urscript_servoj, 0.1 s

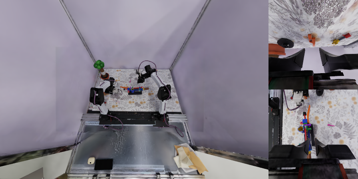R joints 19 117 109 -59 -52 -52, 387 -45 190, -2 83 -56, 99 -5 -11, 24. L joints -7 102 68 -56 -18 90, 322 359 63, 5 31 -95, -99 11 -1, 57. Camera -175 -4 972, 50 0 -87, 1 -100 0
servoj([0.3379, 2.0392, 1.9064, -1.0237, -0.9058, -0.9105]) # right
rq_move(186) # right
servoj([-0.1147, 1.7784, 1.1874, -0.9743, -0.3156, 1.5693]) # left
rq_move(89) # left

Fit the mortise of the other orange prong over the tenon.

rq_move(190) # right
servoj([-0.1140, 1.7868, 1.1693, -0.9309, -0.3236, 1.5699]) # left
rq_move(87) # left
